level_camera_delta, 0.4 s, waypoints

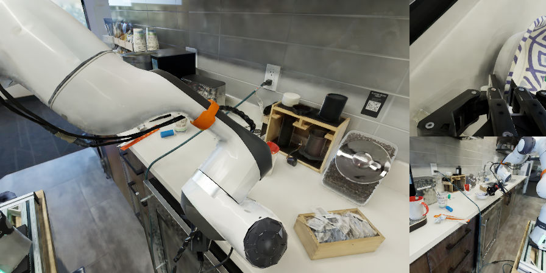R 62 492 420, -8 64 76, -5 -77 64, 13. Camera 519, 1 53 85, 100 -2 0

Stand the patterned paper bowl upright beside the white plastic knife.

R508499504500499498519
